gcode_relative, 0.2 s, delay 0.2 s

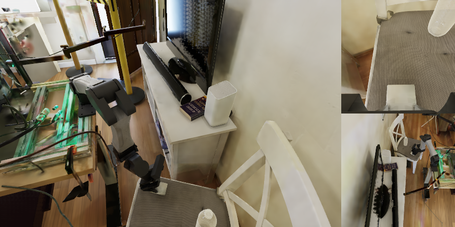R 214 -353 203, 61 -36 -71, -49 -87 1, 40. Camera 161 -714 978, 23 70 -68, 95 -31 0

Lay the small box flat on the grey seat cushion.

G91 G1 X0.0 Y0.3 Z-4.4 A0.1 B0.0 C0.3 S0.0
